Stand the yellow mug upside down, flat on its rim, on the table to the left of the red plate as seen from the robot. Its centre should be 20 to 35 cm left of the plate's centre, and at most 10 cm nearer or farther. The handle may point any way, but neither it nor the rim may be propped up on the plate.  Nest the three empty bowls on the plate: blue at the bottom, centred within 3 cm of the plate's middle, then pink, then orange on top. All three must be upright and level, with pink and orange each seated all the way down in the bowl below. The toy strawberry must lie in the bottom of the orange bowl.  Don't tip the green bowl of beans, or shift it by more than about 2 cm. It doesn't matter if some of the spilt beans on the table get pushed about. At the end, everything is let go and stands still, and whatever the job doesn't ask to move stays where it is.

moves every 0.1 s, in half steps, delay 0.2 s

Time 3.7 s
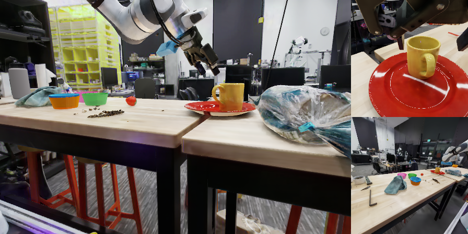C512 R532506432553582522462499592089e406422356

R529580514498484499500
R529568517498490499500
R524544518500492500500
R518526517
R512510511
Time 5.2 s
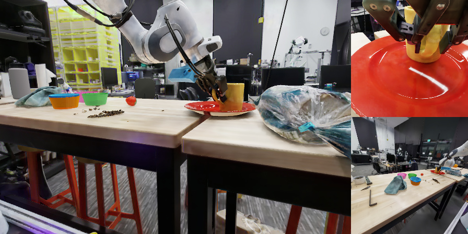C512 R540524433550582528451501587035e417427365

R497498501500500500479
R498500499500500500483
R498500499500500500483
R498500499500500500483
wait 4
R498480499
R498462499
R489426502501504506490
R484388506501508510490
R466380516503516524490
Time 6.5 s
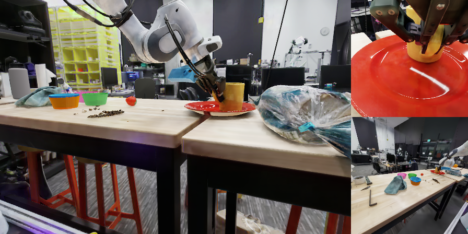C512 R540524433549582528450500587017e416427365

R450388522506524535490
R434412531507534548490
R428432536507540555490
R428442543506544559490
R430446547510546562490
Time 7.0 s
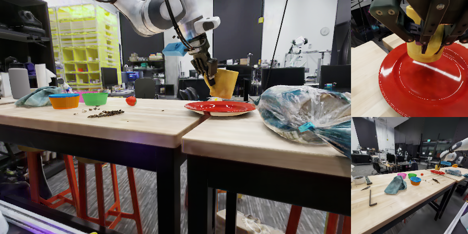C512 R530509437534591525461489592017e411424361

R437448552510546562490
R443452553508546563490
R446460556507546565490
R448464557506546564490
R449472555506546564490
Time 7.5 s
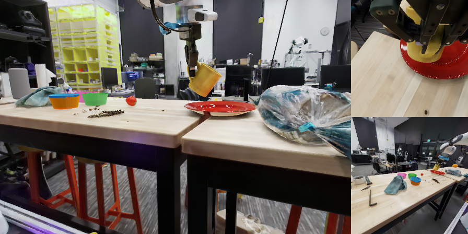C512 R513502444502597525494475597017e412425363

R449478552505546565490
R442486551506548567490
R437492552506548567490
R431500550505546568490
R424506550505546568490
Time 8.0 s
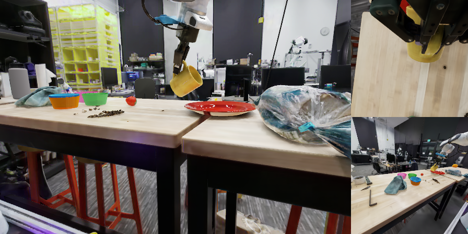C512 R500500454470590533531476592017e418429368

R421510546505544565490
R420514541505542565490
R434510528503536553490
R447504518503528543490
R468494508501520527490
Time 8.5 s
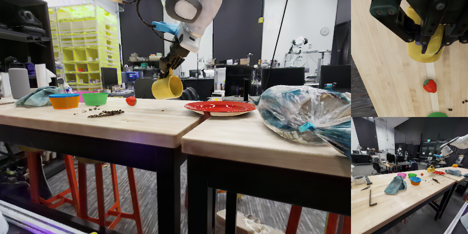C512 R486504464448571547560491580017e421430369

R483484501501514517490
R491480499499510512490
R495476497500508507490
R495476497500508507490
R495476497500506507490
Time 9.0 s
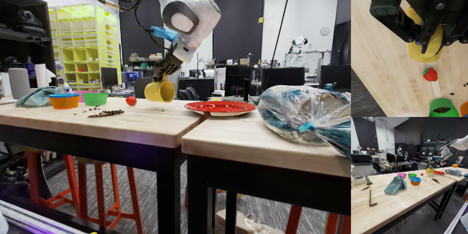C512 R481506465443564551566498575017e421430369

R495480497501506506490
R493486496
R493492496
R495498497
hold
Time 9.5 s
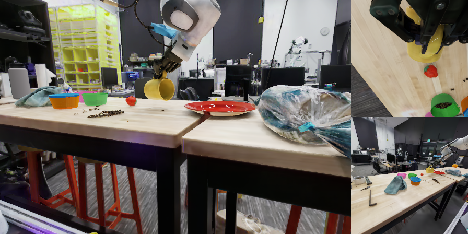C512 R481504465444563554569500573017e421430368

hold
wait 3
R503514502
R503528502
R503540502
R506548506
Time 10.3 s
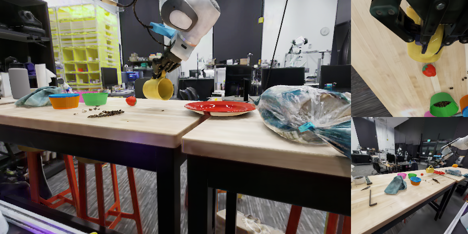C512 R480504465443562554569500573017e420429368

R509548508
R511544509
R512538508
R512532508
R512524508
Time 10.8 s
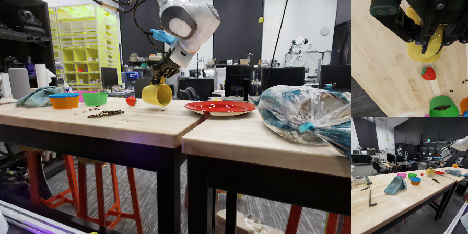C512 R479509464442562553569502573017e421430369

R512518508
R512514508502498494540
R512512508502498494540
R510510507502498497540
R508510506499498497540
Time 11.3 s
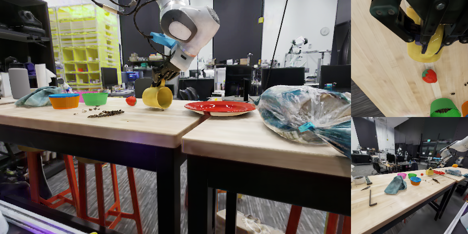C512 R479511465442562553569501573021e422431369

R507510504493500493540
R504510505487500487540
R498510503471498471537
R492510502457498460528
R483502503447500450519
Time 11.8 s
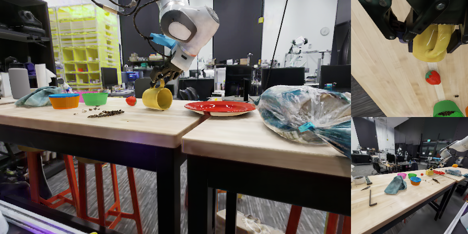C512 R481513466445565553569499573065e421430370

R481492504444502444510
R481490499443502441500
R483494496443504441500
R488502492443504441500
R491508492444504439500
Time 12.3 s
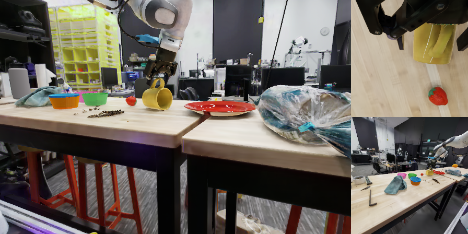C512 R479514469470592527567500574089e413428371

R494512494444504439500
R497512498445504437500
R499514502445504437500
R499520502443506438500
R502522504444506439500
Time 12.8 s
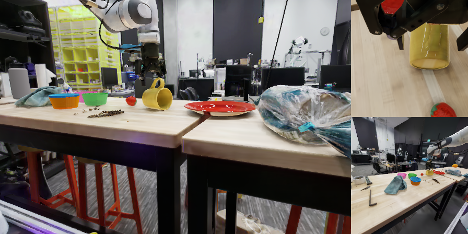C512 R476516469508599493567500575089e407428374

R506520506446506440500
R510514507456504451500
R513506506466504461500
R517496504479504474500
R520486499488506482500
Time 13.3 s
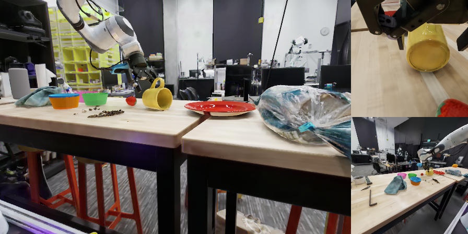C512 R473522470539585464567501575089e404433386

R518480495493506488500
R516478494495504489500
R514480493495504489500
R513484492494502491500
R509490494496502492500
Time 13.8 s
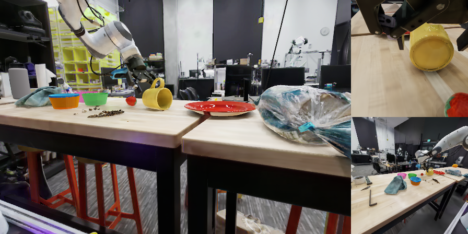C512 R474522471544580459567501574089e404435390

R504494498
hold
hold
hold
hold
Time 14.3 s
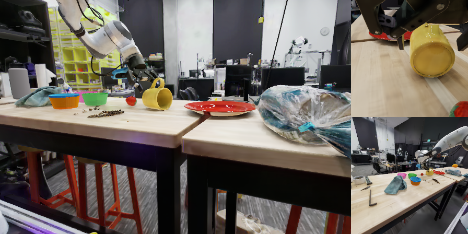C512 R475520470546577457568500573089e404436390

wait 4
R499514490
R500528478
R507540471
R514548468
R516544472
R515538477
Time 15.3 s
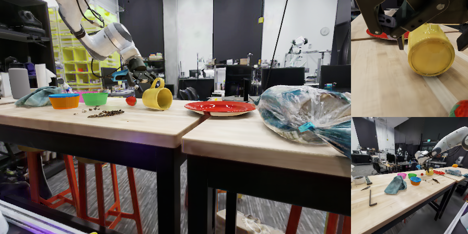C512 R475523468546577455569501573089e404436391

R514530483
R512524486
R507516490506498502500
R504512493
R502508494
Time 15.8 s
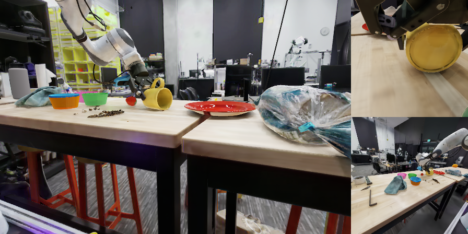C512 R478528465546576455569501572089e405436390

R501508496
R501506496504498501460
R501506496504498501460
R500504493503498502460
R499504494503498502460
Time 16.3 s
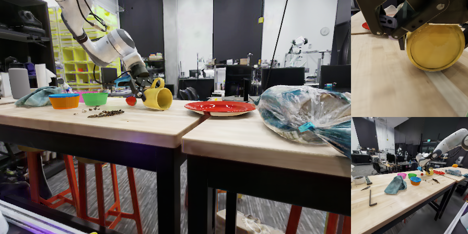C512 R478529465546577455569501573084e405436390

R499504494503500502460
R499502494502500501460
R498502496
R497502498
R497502498
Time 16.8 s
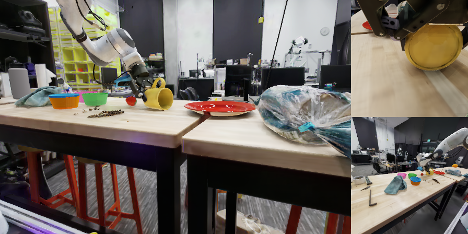C512 R479529464546578458568499573081e405435389

hold
R496490499504500508490
R494478501510500514490
R493450503526500529490
R491424506539500545490
R490416508550498555490
R492416509557496559490
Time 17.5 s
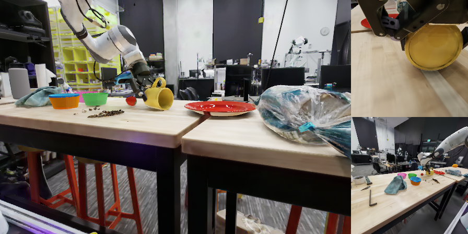C512 R479528464540583462569500572081e406433385

R493432507558494560490
R493450510559494559490
R495462511561494557490
R498468513561494557490
R503468514562494555490
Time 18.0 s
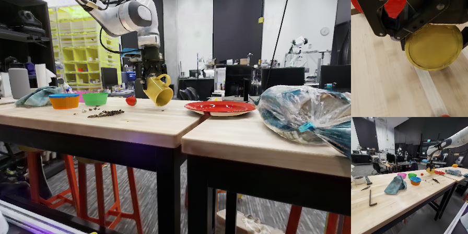C512 R478518464503600494571502571081e407427373

R506464516562494555490
R507462514563494556490
R507460514562494558490
R511462517562494555490
R516464520560494554490
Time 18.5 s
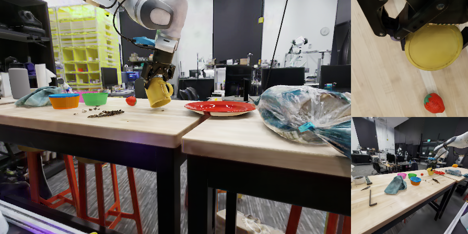C512 R478516463466589530571503571081e412427368

R515468524551494543490
R516468527541492532490
R514466529528492519490
R511464531521492509490
R509462530515494503490
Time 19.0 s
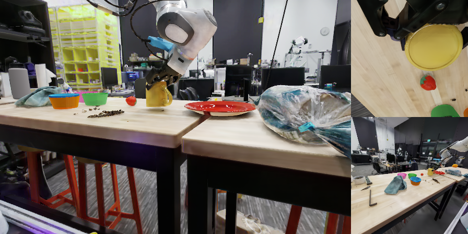C512 R478516462444563553571504571081e420430368

R508462527512494501490
R508462524512494501490
R508464524511494502490
R508470520509494501490
R510482514506496499490
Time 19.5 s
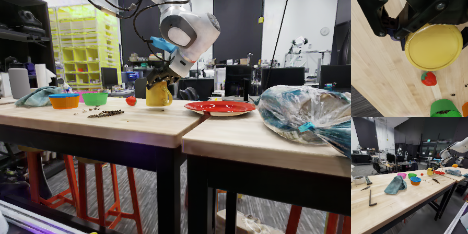C512 R479514463441559555570502572081e422431369

R509494508
R505500503
hold
hold
hold
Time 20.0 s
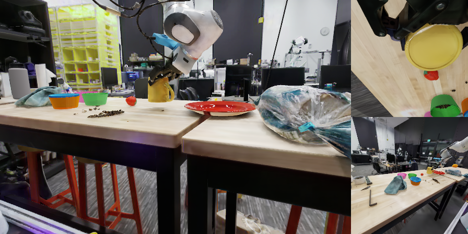C512 R480511466440558556568500573081e423432370

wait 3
R499510497
R499522497
R499532497
R501540498
R501540498
R503536499
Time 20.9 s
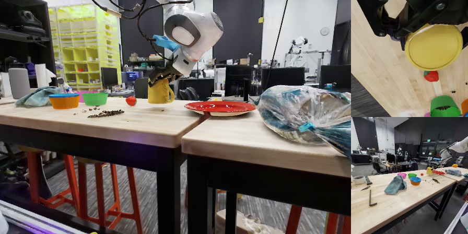C512 R480513465440558555568500574081e424432371

R503530499
R503526499
R503518499
R503514499
R503510499
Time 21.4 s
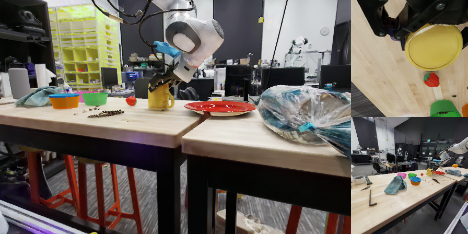C512 R480518465439557555567501574081e426434372

R502510501
R502510501499504497514
R500510500499504497508
R498510499498502499508
R497508498
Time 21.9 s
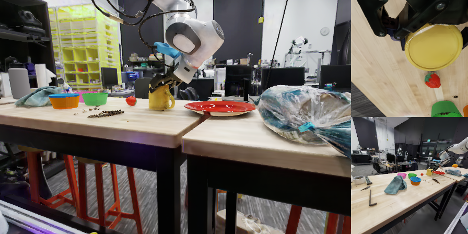C512 R481518465440557556568500574083e426434372

R495506497
R495502497
R495500497
R497500498
hold
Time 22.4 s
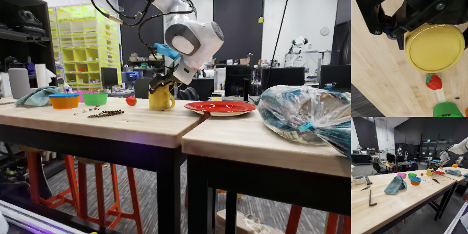C512 R481519465440557556569500573089e426434372

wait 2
R503482492
R503464488
R502434479502494497500
R497410472502490497500
R482414473507474490500
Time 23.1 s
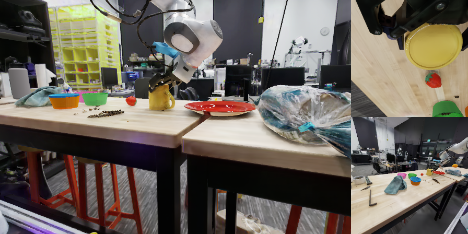C512 R480517466441558556568499573089e424433371

R467430481510462485500
R452454492515448477500
R441472502519438474500
R431484507522430471500
R426488511523428469500
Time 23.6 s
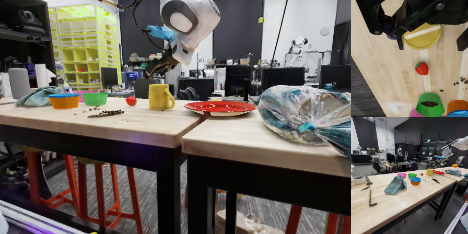C512 R475504463437560550553486584089e420429368

R418492511524428468500
R414494510524428468500
R408498509524428468500
R403502505524428468500
R400506503524428468460
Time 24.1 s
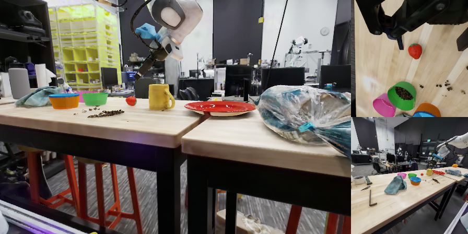C512 R459503466433567531508465593089e416428369

R400510503524428468460
R400514506525430466460
R402514507526432464460
R402514507526432464460
R403514505528432466467
